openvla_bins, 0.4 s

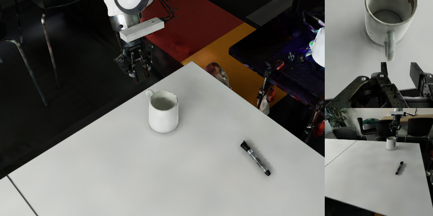R -66 -98 1371, 26 89 37, -82 40 -40, 38. Camera 1078, 0 -66 -75

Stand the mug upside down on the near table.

128 128 128 128 129 128 109
